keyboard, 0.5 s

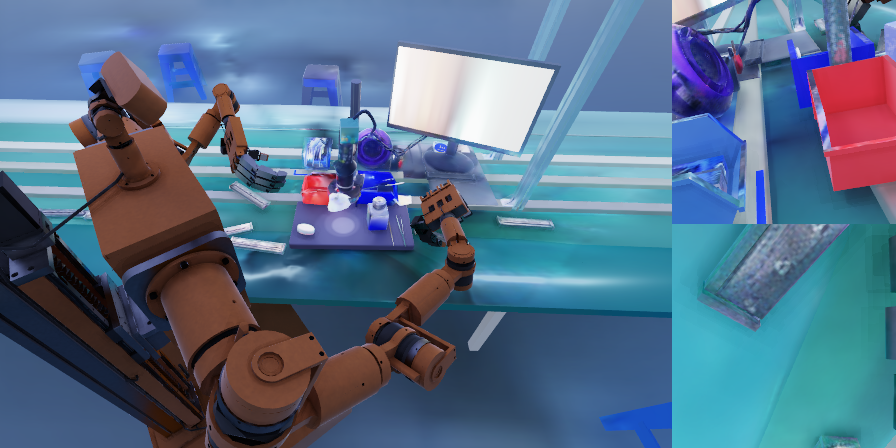R 364 833 741, 48 81 -33, -75 18 -64, 66, tips -131 -45 138, -167 -121 132, -145 -151 130, -121 -177 117. L -246 743 1032, 75 37 55, 66 -31 -68, 121, tips -131 38 143, -217 178 106, -191 209 105, -162 233 93. Camera 845, 0 72 69, 100 0 0

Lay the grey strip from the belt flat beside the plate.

R> f2 w1 x1
